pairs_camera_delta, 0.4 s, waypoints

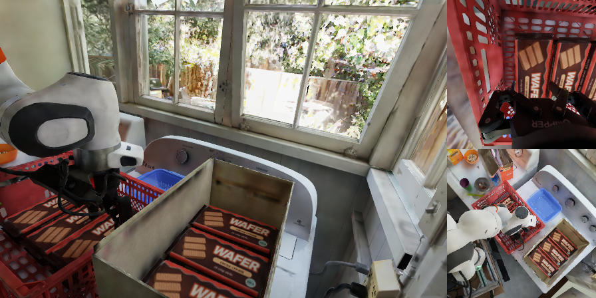R -281 184 529, -11 92 38, -88 -27 39, 88. Camera 482, 11 -92 -38

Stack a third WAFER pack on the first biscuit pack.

position x=-2 y=+20 z=+8 rotation rx=+0.1 ry=-0.9 rz=-0.4 grip=+1
